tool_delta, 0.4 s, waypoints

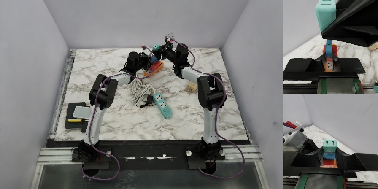R 90 760 749, -68 1 73, 73 0 68, 41. L 67 849 731, 71 17 68, 69 -1 -72, 16. Camera 960, 0 87 49, 100 0 0

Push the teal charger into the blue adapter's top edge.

R492493498502500499459 L500500500500499500493
